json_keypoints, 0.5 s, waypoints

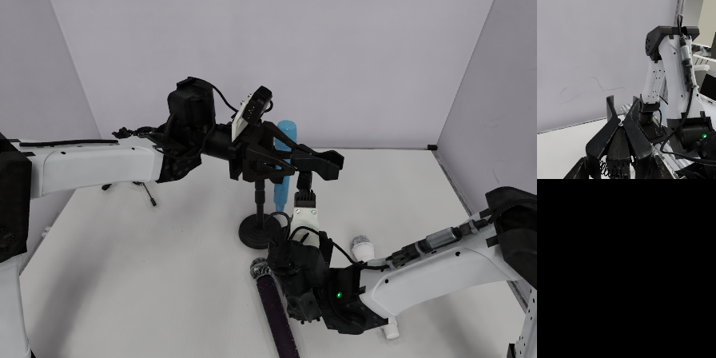R 267 -52 190, 99 -1 -10, 2 100 2, 16. L 263 -33 340, -38 -93 -1, -93 38 1, 48. Camera -182 8 680, 76 0 -65, 0 -100 1
{"right": {"points": [147.2, -50.3, 202.9, 266.2, -70.1, 190.0, 266.8, -33.9, 190.7]}, "left": {"points": [308.2, 78.2, 341.0, 231.5, -20.1, 340.6, 294.3, -45.7, 340.1]}}

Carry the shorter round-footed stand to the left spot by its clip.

{"right": {"points": [146.4, -50.2, 201.4, 265.6, -61.1, 188.3, 265.7, -41.1, 188.0]}, "left": {"points": [312.1, 83.7, 338.1, 257.8, -23.8, 337.7, 276.3, -31.3, 337.3]}}
